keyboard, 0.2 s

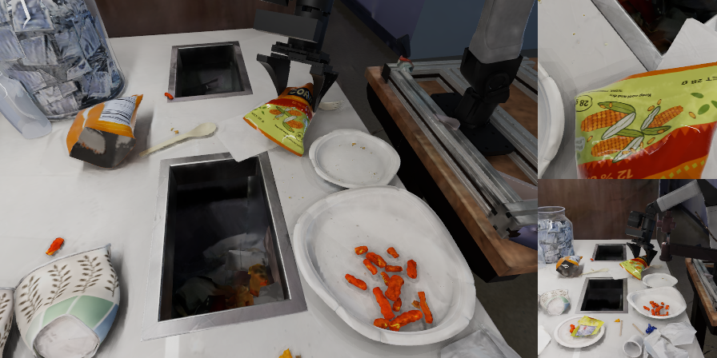R 58 310 482, -21 89 -41, -88 1 48, 62. Camera 355, 0 74 68, 100 0 0

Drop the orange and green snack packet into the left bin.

> a3 r14 s7 e2 x22
